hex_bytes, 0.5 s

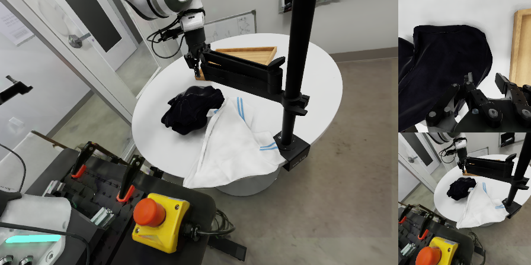R -110 362 613, -12 97 -19, 60 23 77, 44. Camera 451, -25 74 62, 95 32 0

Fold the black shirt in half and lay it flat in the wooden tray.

7FE85D97984980280F783
